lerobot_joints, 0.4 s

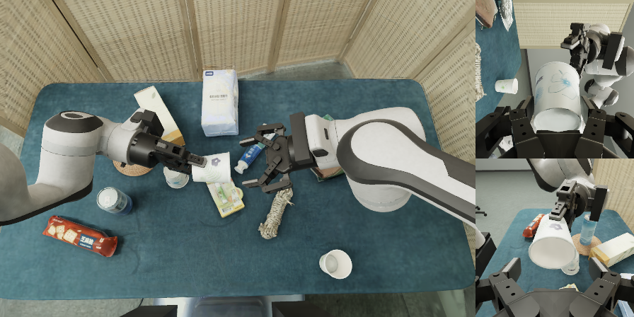R joints 81 -49 -79 -148 22 139 -148, 427 -65 286, -3 88 -47, 100 3 -1, 85. L joints 18 20 -14 -127 -68 81 12, 427 32 269, -32 -95 0, 1 0 100, 57. Camera 230 -35 876, 33 -2 -94, -3 -100 2
{"right_j1.pos": 81.3, "right_j2.pos": -48.6, "right_j3.pos": -78.6, "right_j4.pos": -148.0, "right_j5.pos": 22.4, "right_j6.pos": 138.8, "right_j7.pos": -147.7, "right_grip.pos": 100, "left_j1.pos": 18.1, "left_j2.pos": 20.2, "left_j3.pos": -14.2, "left_j4.pos": -126.9, "left_j5.pos": -68.0, "left_j6.pos": 81.2, "left_j7.pos": 11.6, "left_grip.pos": 67}

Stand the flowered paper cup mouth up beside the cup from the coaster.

{"right_j1.pos": 89.5, "right_j2.pos": -49.2, "right_j3.pos": -81.7, "right_j4.pos": -149.6, "right_j5.pos": 24.2, "right_j6.pos": 146.9, "right_j7.pos": -148.6, "right_grip.pos": 100, "left_j1.pos": 18.2, "left_j2.pos": 20.2, "left_j3.pos": -14.2, "left_j4.pos": -126.9, "left_j5.pos": -68.0, "left_j6.pos": 81.2, "left_j7.pos": 11.6, "left_grip.pos": 67}
